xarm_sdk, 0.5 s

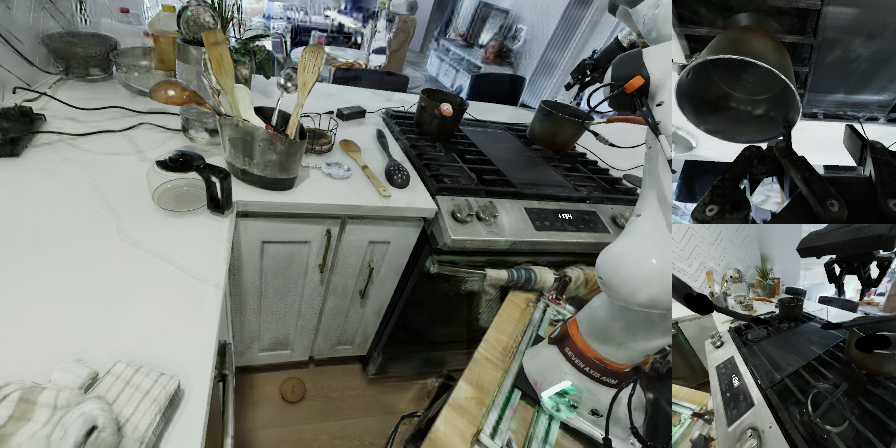R 318 -736 250, 38 -29 -88, 60 80 -1, 50. Camera 214 620 451, 43 -65 -63, -74 -65 16
arm.set_servo_cartesian([318.2, -736.4, 250.1, -179.6, 28.4, 143.1])
arm.set_gripper_position(507)

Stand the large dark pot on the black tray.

arm.set_servo_cartesian([325.4, -748.3, 241.2, -179.7, 28.1, 143.1])
